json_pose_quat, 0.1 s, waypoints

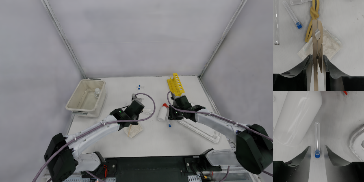R 280 -167 60, 47 21 -86, 13 -98 -17, 21. L 246 96 130, 60 -16 -79, -28 -96 -2, 16. Camera -76 73 802, 63 0 -77, -2 -100 -2
{"right": {"position": [0.280, -0.167, 0.060], "rotation": [0.100, -0.963, -0.040, -0.247], "gripper": 0.021}, "left": {"position": [0.246, 0.096, 0.130], "rotation": [0.037, 0.935, -0.136, 0.325], "gripper": 0.016}}

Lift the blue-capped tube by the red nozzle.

{"right": {"position": [0.280, -0.166, 0.060], "rotation": [0.104, -0.962, -0.040, -0.247]}, "left": {"position": [0.287, 0.166, 0.170], "rotation": [0.043, 0.934, -0.119, 0.335], "gripper": 0.000}}
